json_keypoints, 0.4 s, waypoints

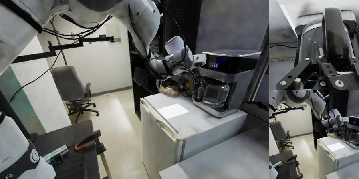R 833 109 174, 59 -15 -79, 23 97 -1, 31. Camera 248 -297 462, 33 85 -42, 92 -40 -7
{"arm": {"points": [761.9, 126.6, 269.3, 827.5, 84.2, 174.7, 838.9, 133.8, 174.1]}}

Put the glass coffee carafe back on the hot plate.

{"arm": {"points": [789.0, 127.7, 264.6, 859.2, 101.7, 170.3, 863.5, 121.3, 170.2]}}
